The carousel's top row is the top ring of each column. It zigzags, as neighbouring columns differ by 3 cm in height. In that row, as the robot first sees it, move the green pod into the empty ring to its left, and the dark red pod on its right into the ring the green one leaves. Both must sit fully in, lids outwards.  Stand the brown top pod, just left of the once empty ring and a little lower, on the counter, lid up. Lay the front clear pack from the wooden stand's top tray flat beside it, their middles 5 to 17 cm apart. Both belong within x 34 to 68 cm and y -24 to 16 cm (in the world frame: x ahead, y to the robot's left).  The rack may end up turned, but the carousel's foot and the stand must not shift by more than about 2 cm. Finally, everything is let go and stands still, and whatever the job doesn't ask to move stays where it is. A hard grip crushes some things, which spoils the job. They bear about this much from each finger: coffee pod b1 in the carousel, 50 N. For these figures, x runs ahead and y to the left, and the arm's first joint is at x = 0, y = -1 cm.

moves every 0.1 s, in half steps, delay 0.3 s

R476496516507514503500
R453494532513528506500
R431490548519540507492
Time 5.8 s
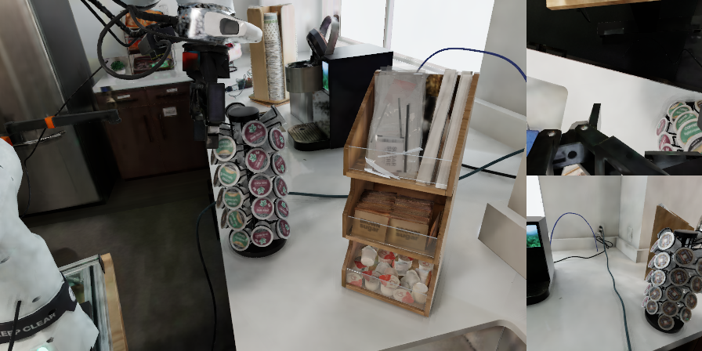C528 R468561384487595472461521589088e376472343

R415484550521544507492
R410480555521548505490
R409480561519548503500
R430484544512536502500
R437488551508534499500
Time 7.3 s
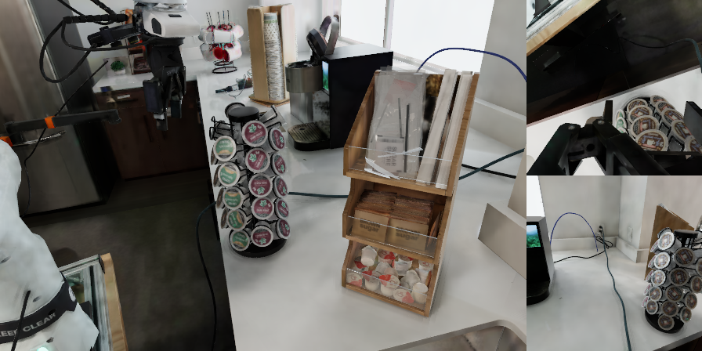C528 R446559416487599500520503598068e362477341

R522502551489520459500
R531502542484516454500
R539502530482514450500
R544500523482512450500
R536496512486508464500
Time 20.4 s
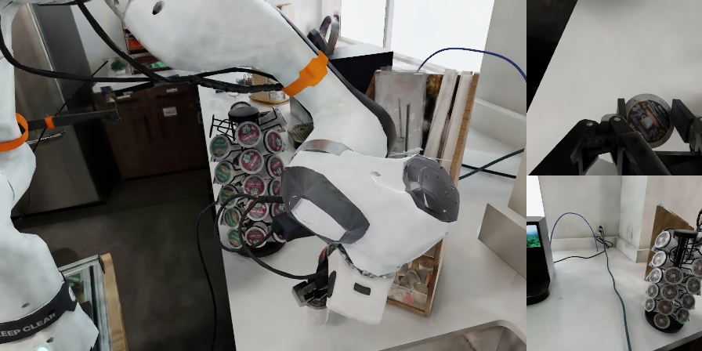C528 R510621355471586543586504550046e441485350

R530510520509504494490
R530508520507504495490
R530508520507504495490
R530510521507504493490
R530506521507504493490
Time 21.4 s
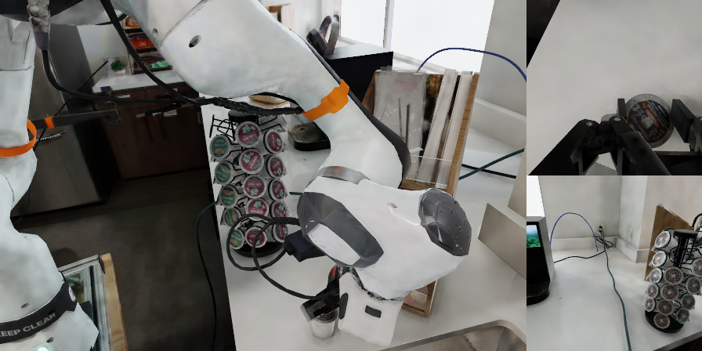C528 R513629355469585544586505550046e448491350

R521492517505504493490
R514496510503502495490
R507498503
hold
hold
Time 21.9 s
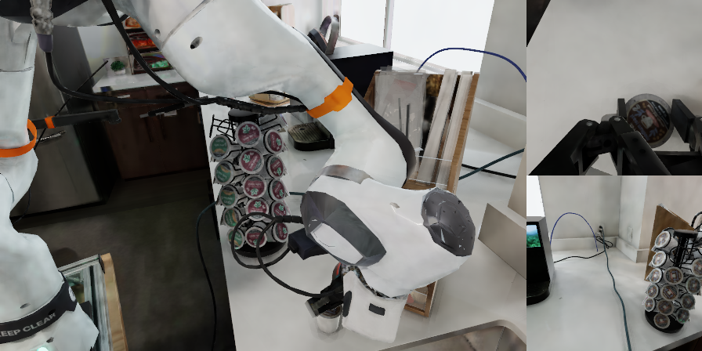C528 R515628357472584546587502549046e448491350

hold
hold
hold
hold
hold
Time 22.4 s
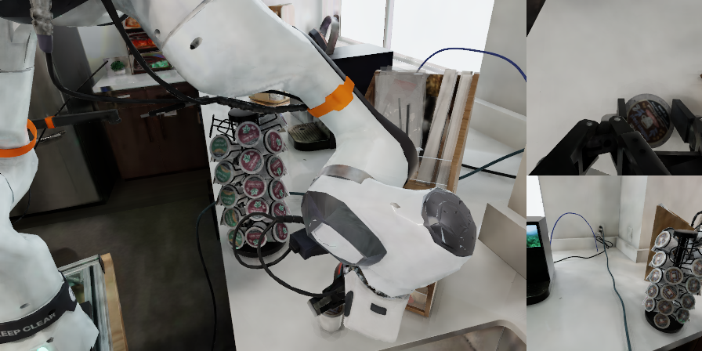C528 R516628357473584547587501549046e448491350

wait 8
R498506500
R498514500
R498516502
R500516502
R502514502500500500516
R504510501500500500516
R504508501500500500516
R504508501500500500507
R504508501
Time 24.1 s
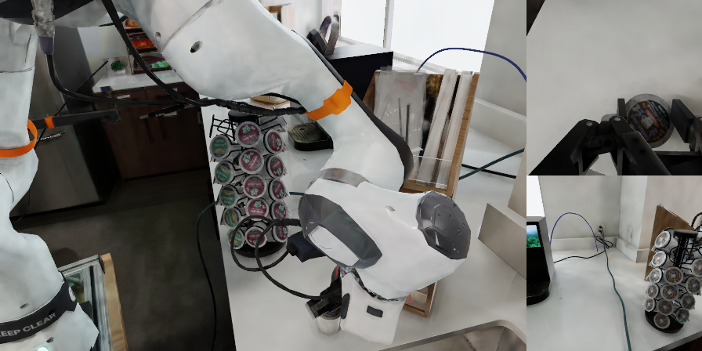C528 R515629357473584546587501549051e448491350

R504508501
R504506499
R504504499
R506500499
R506498499
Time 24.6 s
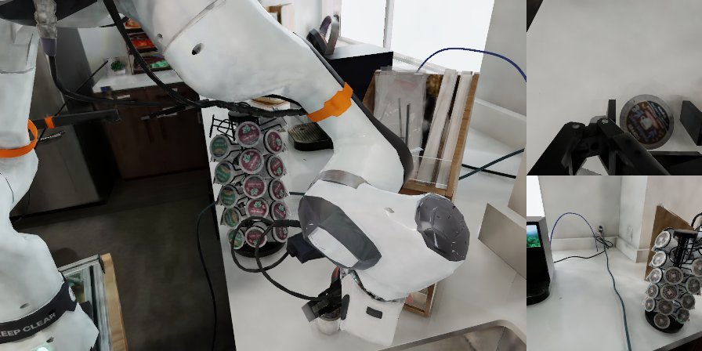C528 R515630358473584546587501549063e449492350

R504498499
R502476500
R500456500
R490424500497484496500
R474396500495470493500
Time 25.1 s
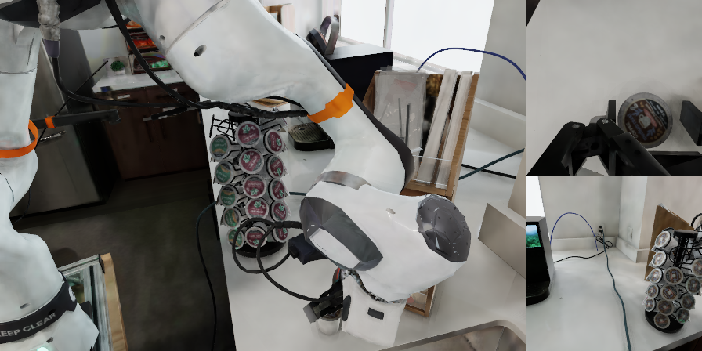C528 R516630357473584546587501549063e449492350

R452382506492456491500
R435378511492450489500
R417388515492448489500
R406398517492448489500
R400404518490448489500
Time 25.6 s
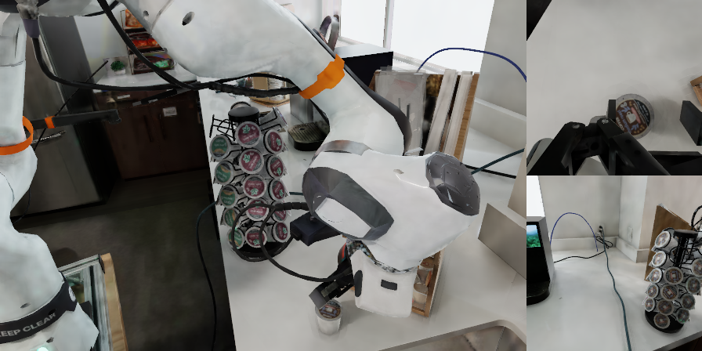C528 R518620358472587540579498561063e443487350

R398408519490448489500
R398408521490446487500
R400408520492446487500
R400408518492446487500
R401410516492446487500
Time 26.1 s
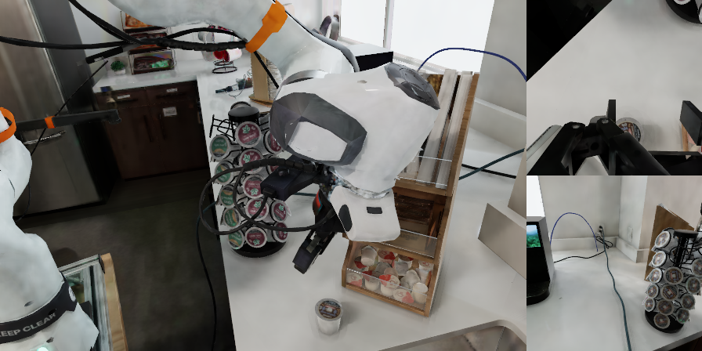C528 R508604363469592525556496583063e427478351

R405418515492448485500
R408424517493448483500
R412432518495448481500
R414436518496448478500
R418442519498448478500
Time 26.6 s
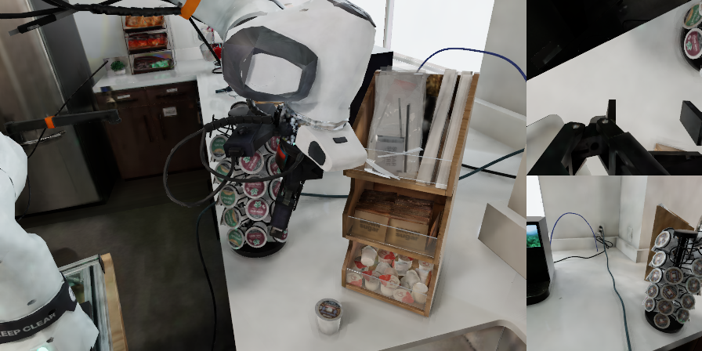C528 R497589369473595512526495596063e408472348

R422448519500448476500
R428454520502450473500
R434460521503450471500
R439466522505450469500
R443470523507450468500
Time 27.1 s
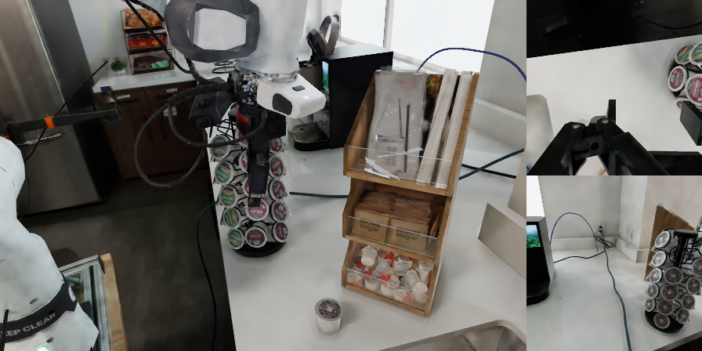C528 R486579376482598506494493600063e389471343

R445474525507452468500
R448476527509452468500
R450480526509452468500
R452482528511452468500
R454482528511452468500
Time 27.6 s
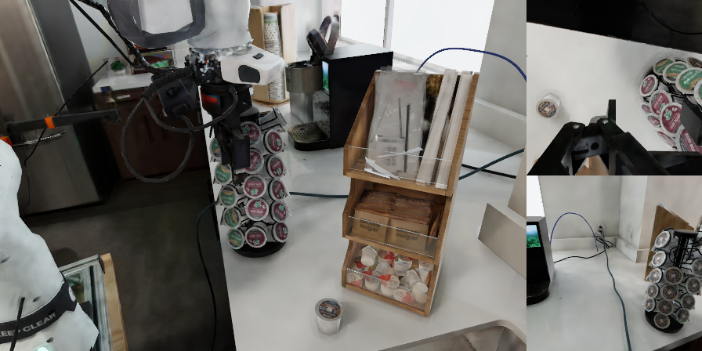C528 R479572383496600509464491593063e373474335

R454482530513452468500
R462490518510466474500
R464492516510468476500
R468494513509470478500
R470494515509470480500
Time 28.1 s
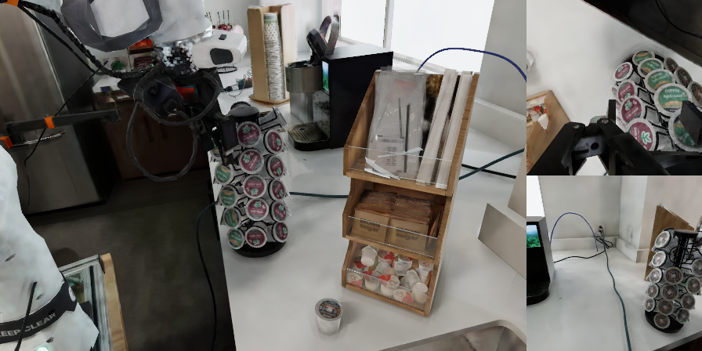C528 R473567391510598517438493578063e361480326

R477498510508478485500
R479500507506482487500
R481500507506482487500
R481500507506482487500
R481500509506482487500
